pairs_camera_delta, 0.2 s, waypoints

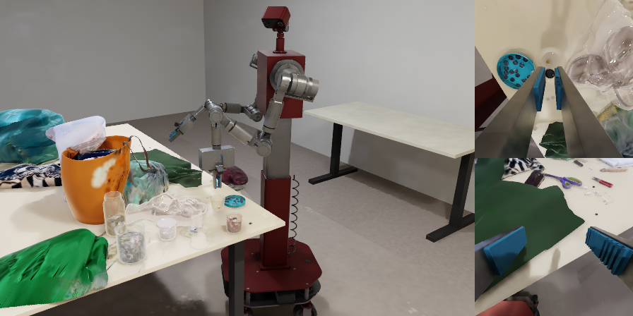R -385 -120 2472, -75 64 14, -12 -34 93, 74. L -85 114 1806, 0 94 34, -92 13 -36, 12. Base. Head 51 47. Camera 843, 0 -94 -34

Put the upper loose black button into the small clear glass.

R: position x=+0 y=-1 z=+0 | L: position x=-1 y=+10 z=+3 rotation rx=+0.0 ry=-0.4 rz=+0.4 grip=-8 | head pan=-0.2 tilt=+0.0
